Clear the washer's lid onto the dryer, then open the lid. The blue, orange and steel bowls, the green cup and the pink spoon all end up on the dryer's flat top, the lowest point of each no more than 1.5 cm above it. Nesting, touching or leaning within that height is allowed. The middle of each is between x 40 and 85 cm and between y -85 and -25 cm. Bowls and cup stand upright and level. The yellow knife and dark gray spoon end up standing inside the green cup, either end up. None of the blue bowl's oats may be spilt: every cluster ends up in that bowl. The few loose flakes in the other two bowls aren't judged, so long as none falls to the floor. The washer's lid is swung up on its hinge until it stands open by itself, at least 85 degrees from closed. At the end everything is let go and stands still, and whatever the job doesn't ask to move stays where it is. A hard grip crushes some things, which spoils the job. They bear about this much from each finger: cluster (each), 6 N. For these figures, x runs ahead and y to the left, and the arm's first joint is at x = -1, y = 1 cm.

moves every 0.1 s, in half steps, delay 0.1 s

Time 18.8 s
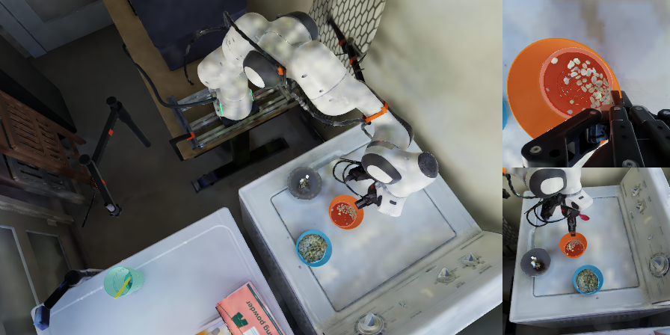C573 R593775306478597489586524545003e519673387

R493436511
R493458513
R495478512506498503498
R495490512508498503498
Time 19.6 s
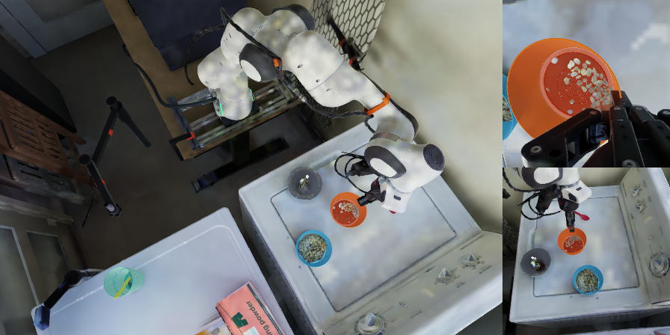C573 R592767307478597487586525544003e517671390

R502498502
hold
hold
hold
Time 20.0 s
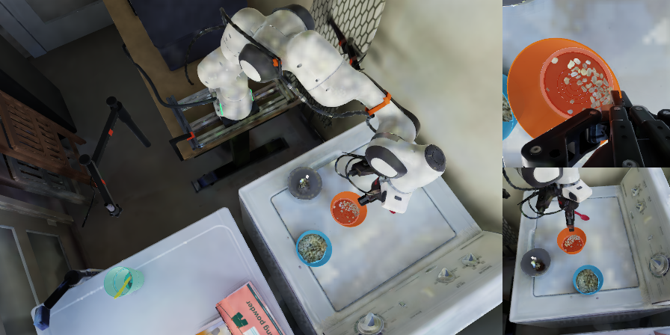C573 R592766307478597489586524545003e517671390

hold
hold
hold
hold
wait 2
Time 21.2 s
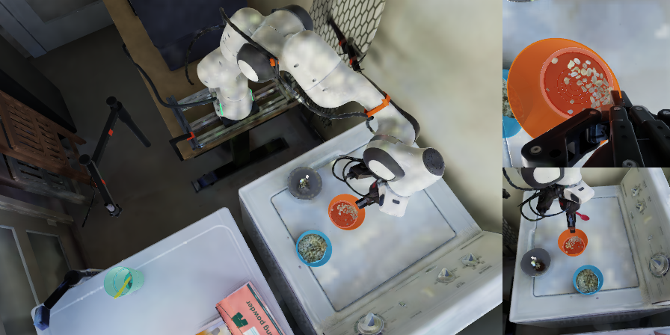C573 R588762303479597489586524545003e514670390

R328462465500492500498
R319486474500492500498
R321502478498492498497
R325512480496490496498
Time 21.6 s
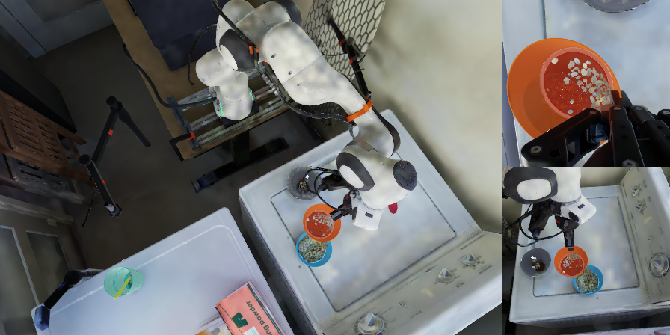C573 R564756294478597490585524548003e505665393

R328514481496490496497
R330514481496490496497
R330512481496488496497
R333512479496488496497
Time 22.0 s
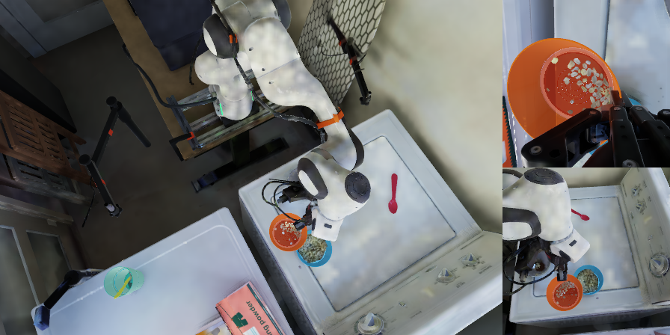C573 R537758288477597490583525551003e497661396

R333510479495488494497
R337512475495490494497
R341512468495490494497
R346512458494488497497
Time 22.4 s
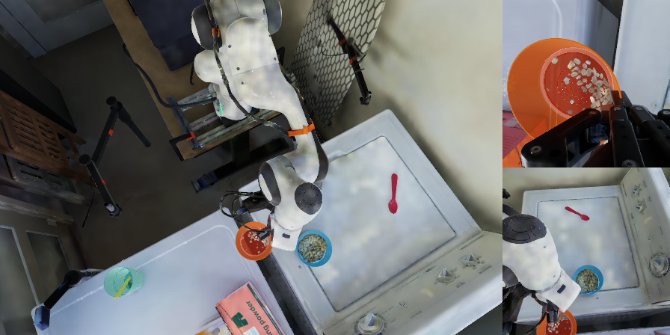C573 R511760282478597489580524554003e491660398

R351512449494488497497
R359514432494488497497
R364518418496488496497
R370520397496490498497
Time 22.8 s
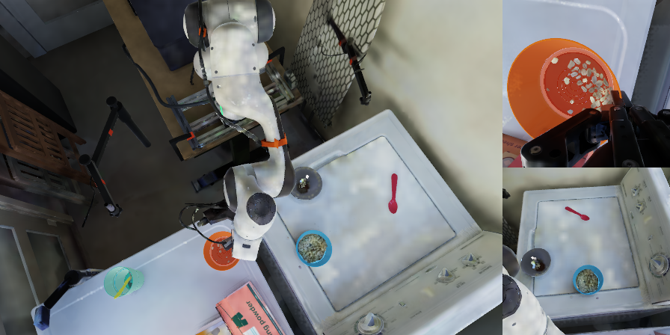C573 R487761274480597488578523558003e487660395

R373520383496490498497
R380520368496490500497
R383520358496488500497
R386520350496490500497
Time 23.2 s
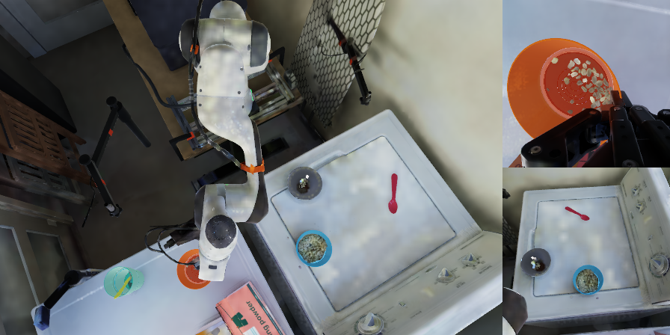C573 R467763260482597487576523561003e484666384

R386520350498490500497
R397526363498492502497
R408530376500492502497
R431550404500494502497
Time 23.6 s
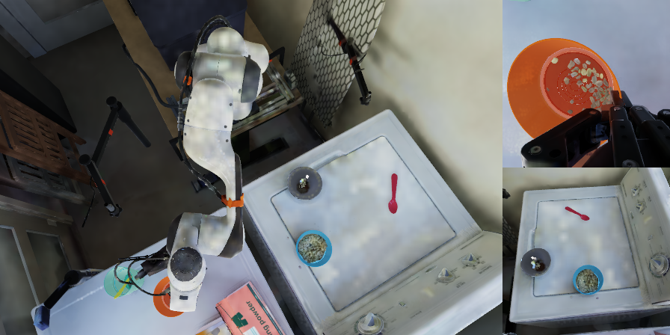C573 R450766242482597485573523564003e480678368

R449566424
R469562449
R483552465
R492532477
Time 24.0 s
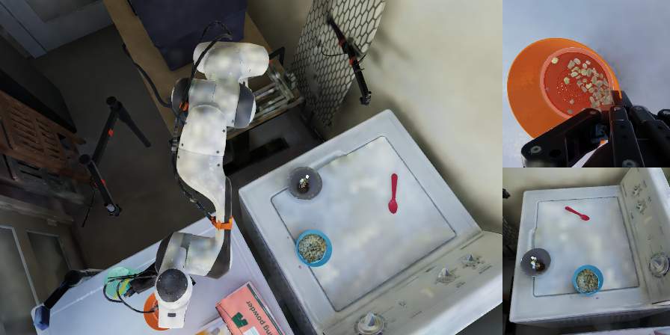C573 R442776233482597486572523566003e476690358

R496518482
R497506486
R497506488
R495506490
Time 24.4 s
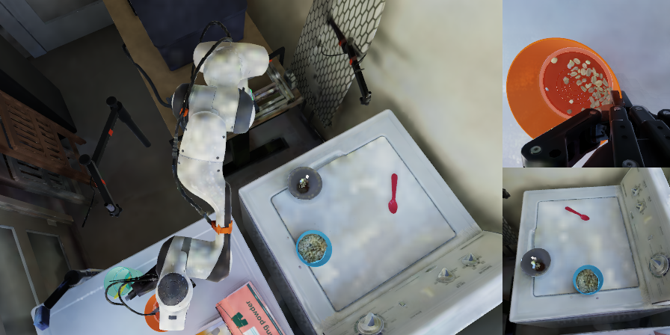C573 R442779231482597486572523566003e476693356

R495506490
R495506490496498498531
R495504490496498498531
R495504490496498498529
R495500490496500500520
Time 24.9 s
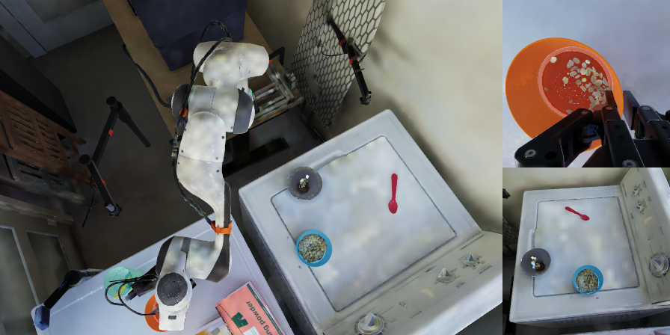C573 R442780231483597486572522566019e475693356

R499496494496500500511
R502494496
R502496500
R502496502
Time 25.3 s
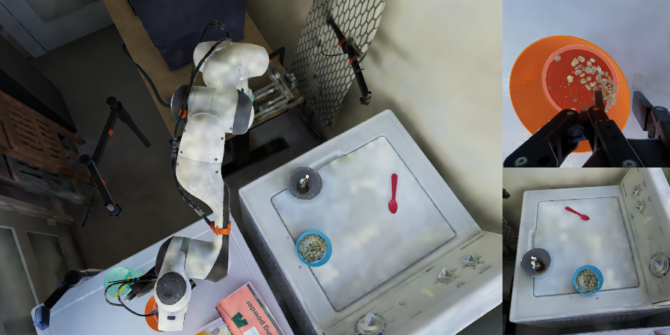C573 R441780230483597484571524566035e475694356

R502498504
R502498504
R500498504
R500498504
R500498504
R500498504
R500498504
R500498504
R507470507
R511444513
R527422528
R542410544
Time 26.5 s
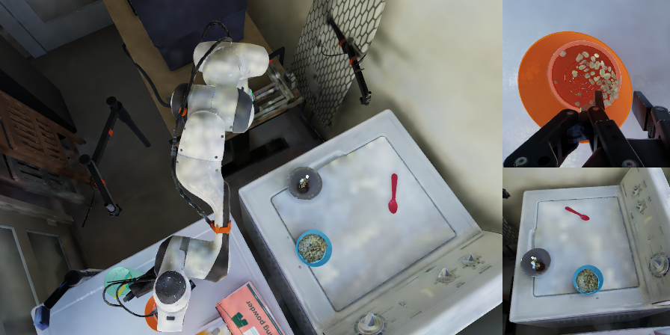C573 R441777229483597482571525566035e475693357

R569430574508504499500
R589454596508508499500
R611478623510512501500
R625492641508514503500
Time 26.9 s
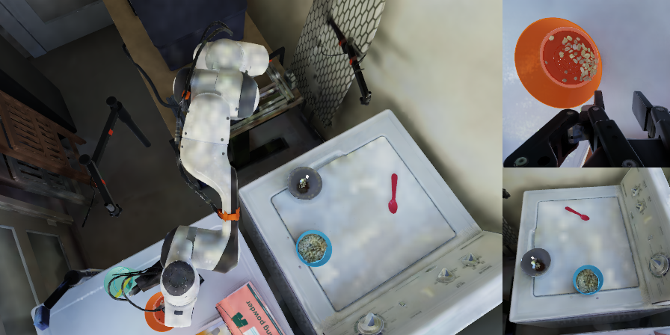C573 R452765235485597482572524565035e479682364

R630496651507514505500
R630496653502512504500
R626494653502512504500
R624494651500512504500
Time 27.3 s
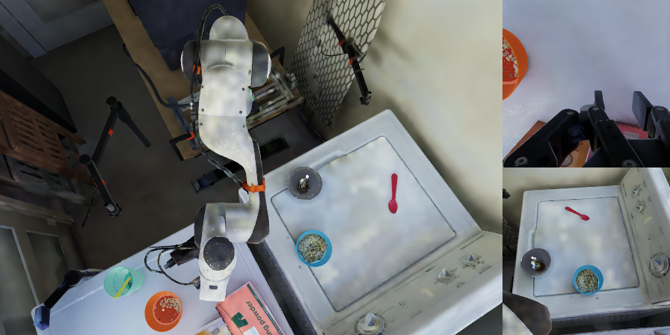C573 R474764253485598486576520562035e485670378

R622492648500514504500
R621492644499514506500
R619490640499512506500
R619490636497512506500
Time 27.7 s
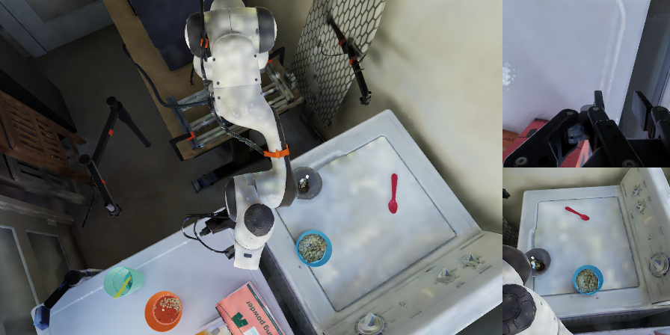C573 R496764273485598489579518558035e488662393

R616490634496512504500
R614490632499514506500
R612488630499514506500
R612488628499514506500
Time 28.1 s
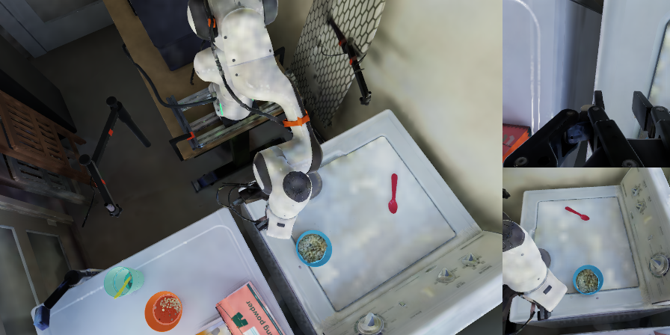C573 R518763292486599490582517554035e489657405

R610486629499514508500
R610486627501514508500
R612490626501514506500
R614496624501514506500
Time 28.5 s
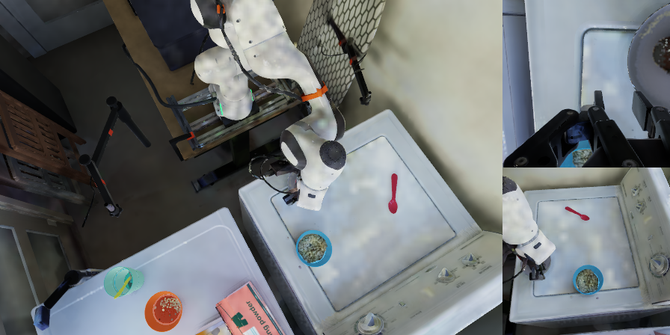C573 R539762311486598490584517551035e490656414

R605506613500512504500
R594512602502510504500
R565512574502508504500
R541510551502508504500
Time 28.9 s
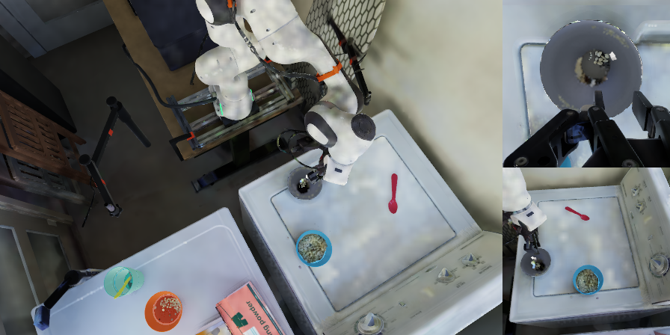C573 R557764328485598490586518548035e492655418

R516504527502508504500
R503500512502508504500
R496500504502506504500
R496498504502506504500
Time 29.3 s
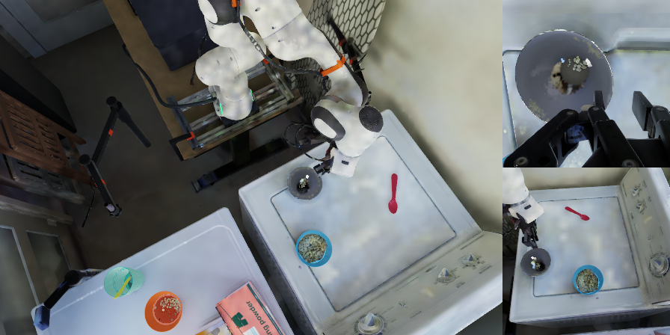C573 R561765333485598490586518548035e492655419

R496498504502506504500
R496498504502506504500
R498498502502504504500
hold
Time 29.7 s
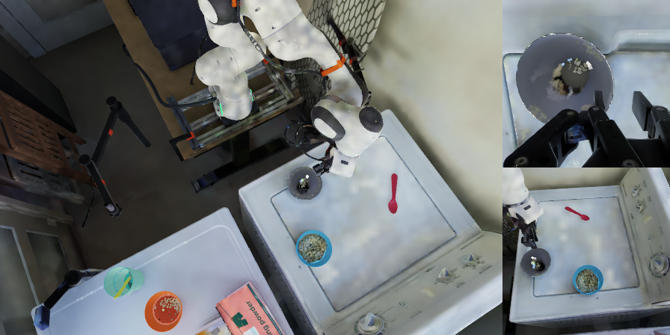C573 R561765333484598491587518546035e492655419

R502496498
R504498498
R504500498
R504502498
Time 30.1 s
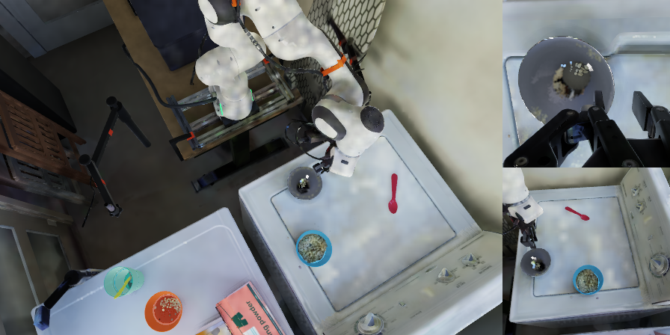C573 R561764334483598491587519546035e492655419

R502502496
hold
hold
hold
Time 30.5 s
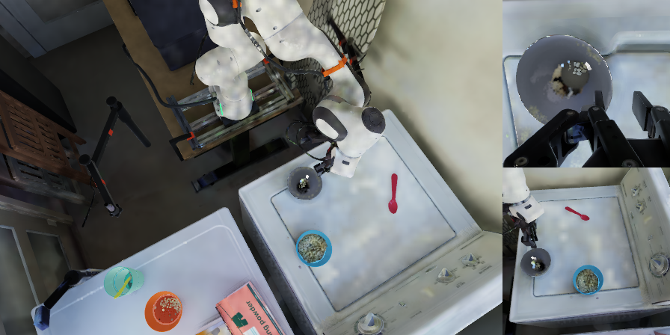C573 R561764333483598492587519546035e493655418

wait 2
R494520497
R490540495
R487558493
R487568489
R489562487
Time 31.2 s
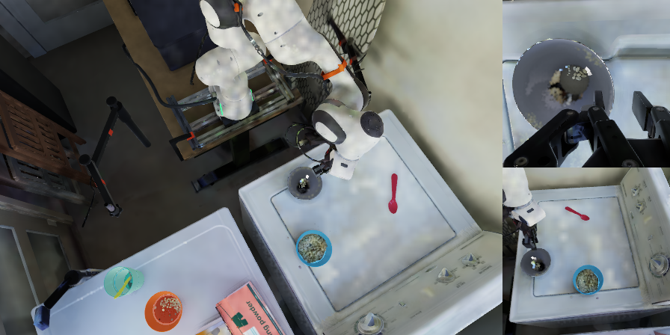C573 R560769334482598494587519546035e494656416

R491554487494498499500
R493534489494498497466
R497518490494498497466
R497508490494500497469
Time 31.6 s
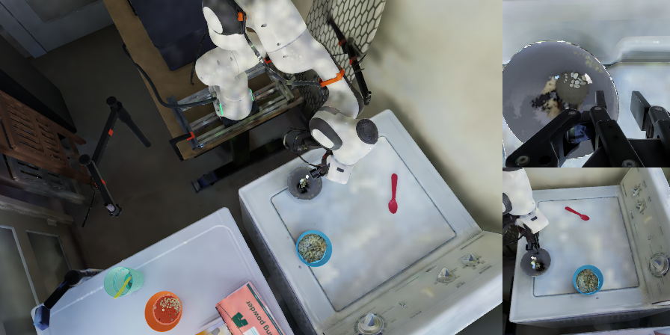C573 R559776333482598494587519546027e496656413

R497504490494498497479
R497502490494498497488
R497502490494498497500
R495476494494498499500
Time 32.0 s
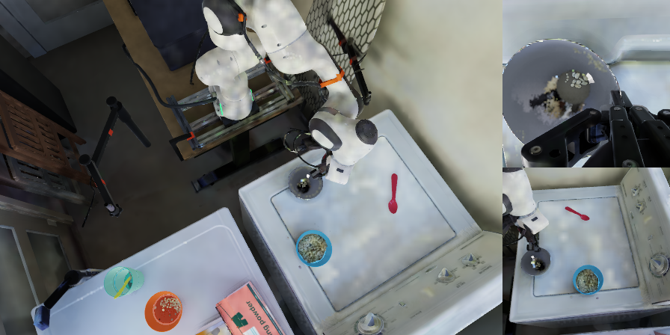C573 R560776332482598494587519546003e496656413

R496452498
R496430502
R494416505
R495432509
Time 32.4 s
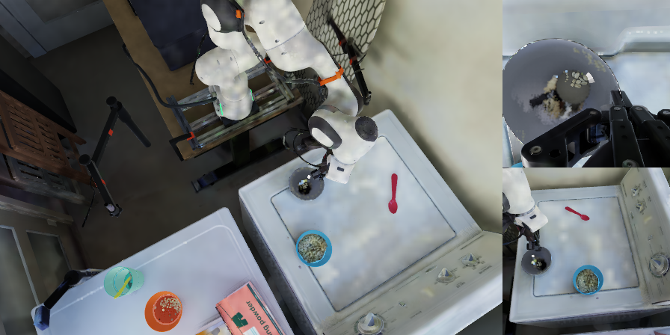C573 R560772331483598491587519545003e495656414

R495454512
R497476514506498501498
R497486514506498501498
R499490514508498501498
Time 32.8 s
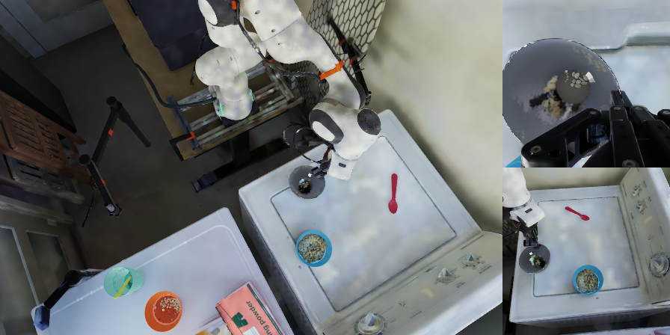C573 R559766330483598488588520544003e493655418

R499490514508498501498
R501490514506496499498
R503490510
R503492506
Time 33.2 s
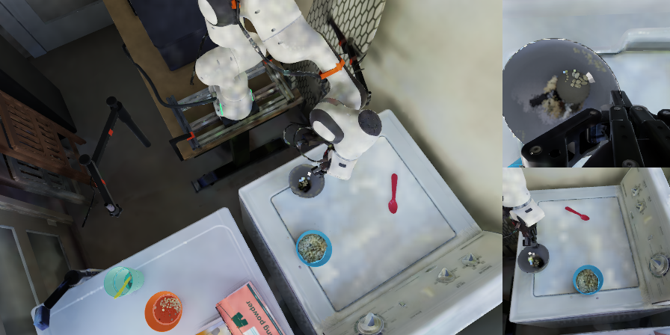C573 R559765331483598491587520545003e493655418

R500496504
hold
hold
hold
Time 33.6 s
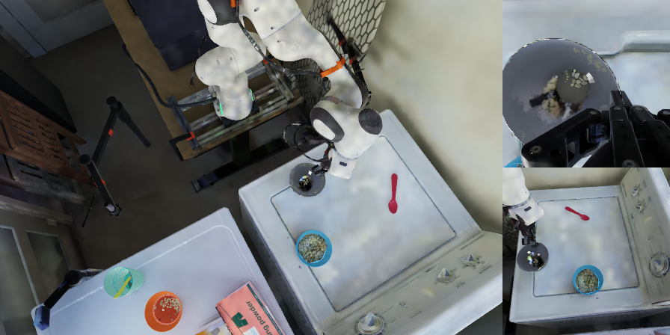C573 R559764332483598491587519546003e492655419

hold
R477502486
R453502472
R415502449
R383502432
R362504420
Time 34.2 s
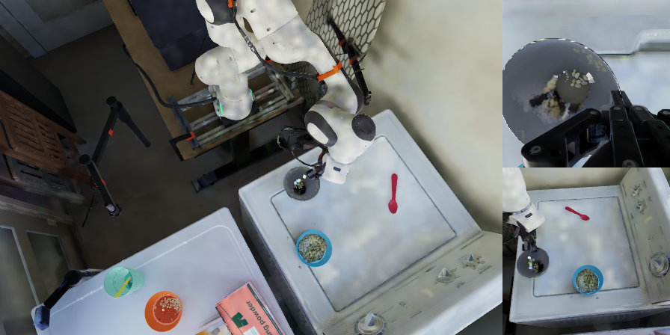C573 R552764328483598492587519546003e491655418

R354504415
R356504413
R357506410494498501498
R357506408494496501498
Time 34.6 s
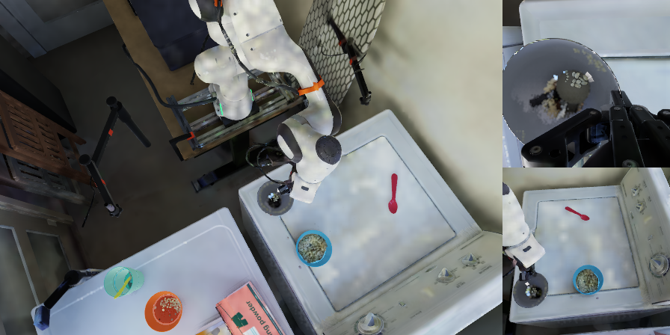C573 R530764315484599495588517545003e488655418

R357508406492496503498
R356508400492496503498
R358510394494496503498
R360512390494496505498
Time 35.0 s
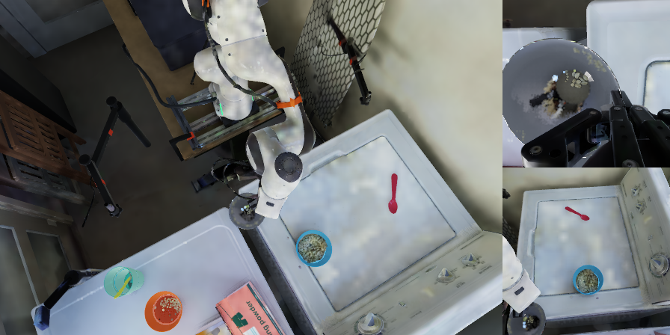C573 R507763304485599494588516545003e485655415

R359514386494496505498
R359514384494496505498
R357514382496496504498
R357514380496498504498
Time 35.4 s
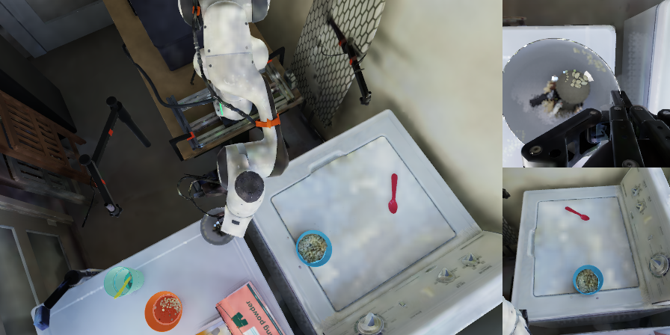C573 R484763292485599494588516545003e484657408

R359516380
R361518380
R361518380
R376526389
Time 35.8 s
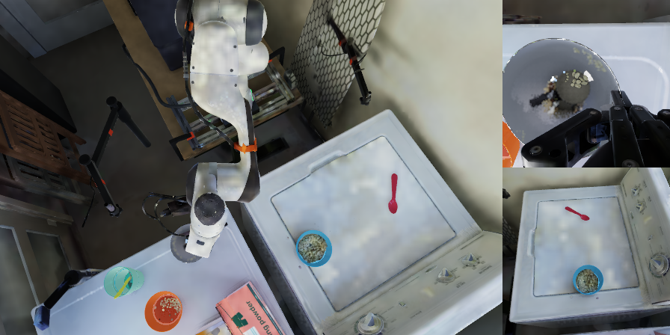C573 R462763279484599493588517545003e482660396

R390534397
R418558417
R442578431
R465576449
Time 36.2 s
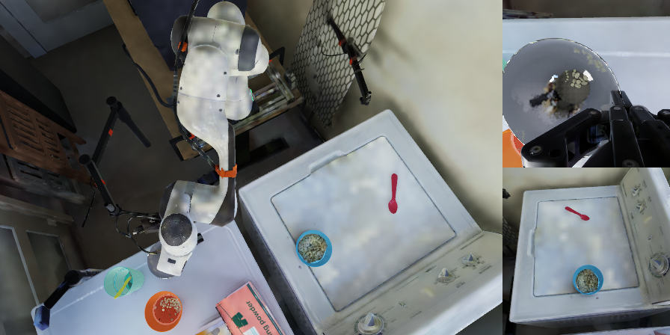C573 R446767268485599493588517545003e479665385

R478566458
R487548465496498504498
R491534471494498503498
R492522473494498503498
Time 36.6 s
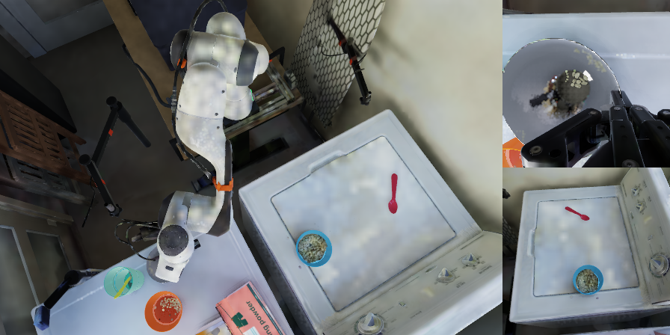C573 R443776265484599495587516546003e479669378

R492518477494498503498
R492518479494500503498
R494518478494500503498
R494518478494500503532
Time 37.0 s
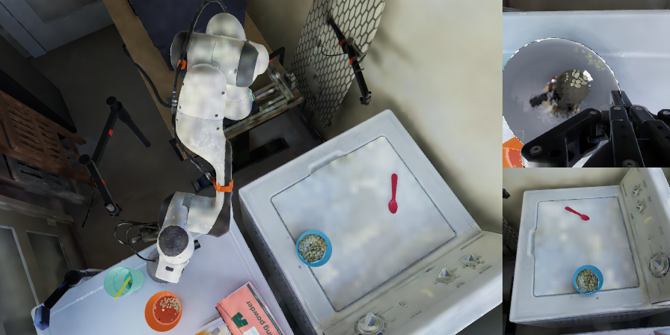C573 R443776265485599495587516546003e479670378

R494518478494500503532
R494516482496500502529
R495510488498500502520
R495502492498500502511
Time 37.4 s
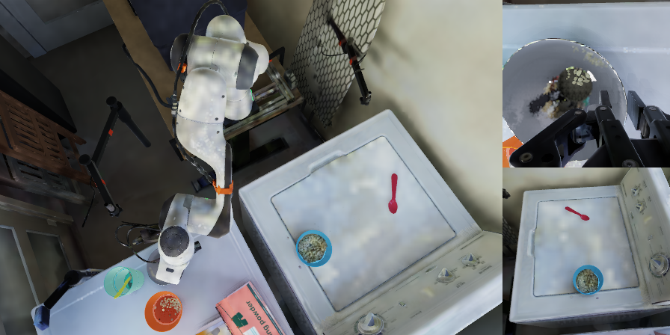C573 R443778263484598493587518546028e479671377

R498496496
R500494500
R502494502
R504496504
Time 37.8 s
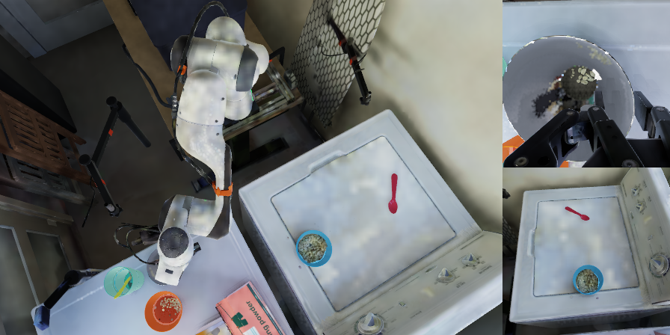C573 R442779262483598492587519546035e478671376

R504498504
R503498506
R501498506
R499498506
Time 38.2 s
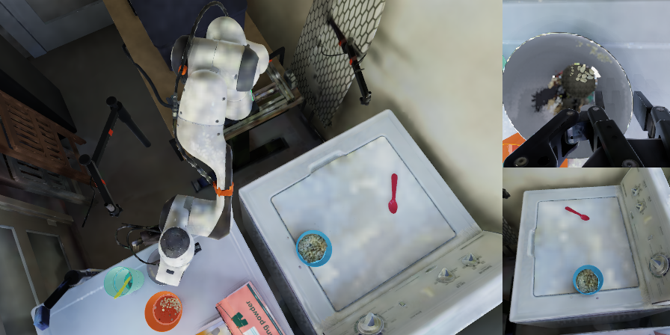C573 R442778262483598492587519546035e479671376

R501498506
R501498506
R501498506
R507472507
R511446509
R527422514
R542408520
R572424524
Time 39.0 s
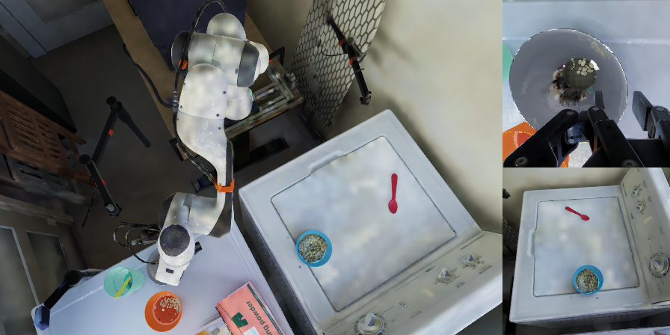C573 R444772262484598490587519546035e479669379

R597446525
R629474529505502506500
R654494534505502506500
R666502537503502506500
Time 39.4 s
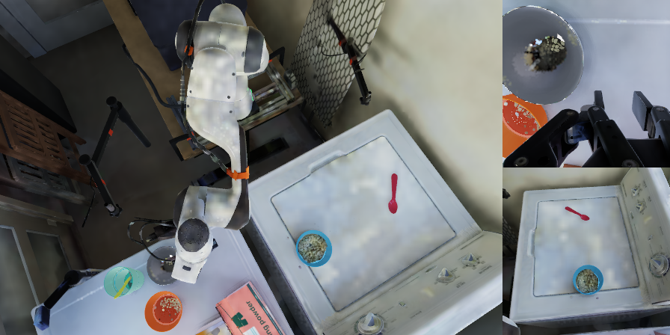C573 R460763263485598490587518547035e483666384

R668502539503504506500
R664498539501504508500
R662496538501504508500
R660494536501504508500
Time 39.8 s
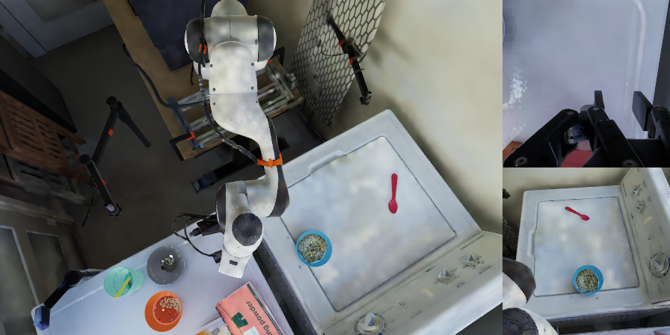C573 R489764267484598490586519547035e489664388

R658494534501504508500
R658494532501504508500
R657494526501504508500
R658494520501504508500
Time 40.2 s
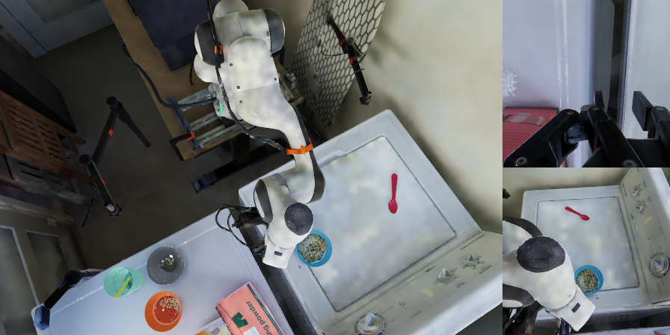C573 R516764273483598489586520547035e494664389

R660496512499504508500
R661506508499504508500
R663514503501504508500
R648522499501504508500
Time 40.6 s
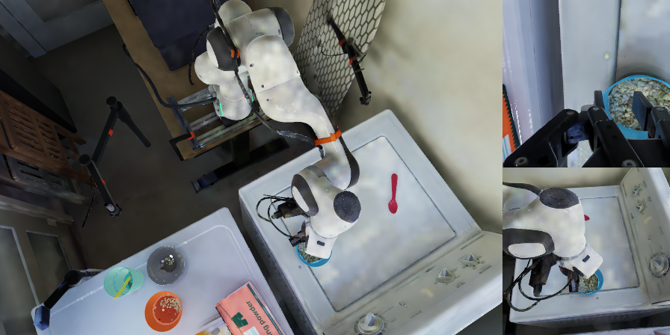C573 R543763278483598489586521547035e501666388

R634526494501504508500
R595526487501506508500
R565522484501506508500
R530512481501506508500
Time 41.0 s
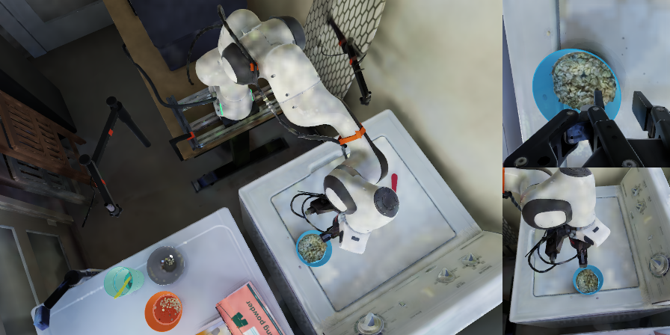C573 R564766281482598489586521547035e509670384

R510506481501504506500
R500502482499504506500
R497500486499504506500
R495500488501504506500
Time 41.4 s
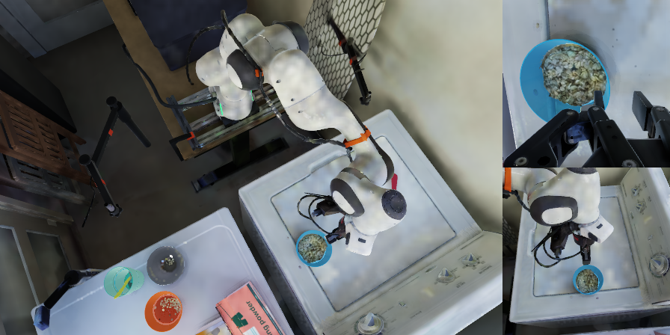C573 R567767280481598489586522547035e511673382

R495502488501504506500
R499502490
R501504492
R502504496
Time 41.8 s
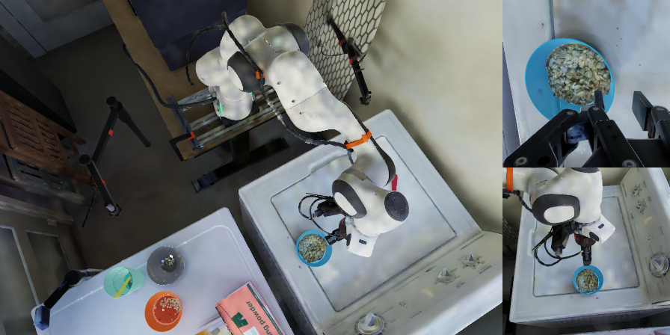C573 R566767279479597489586524545035e511673381

hold
hold
hold
hold
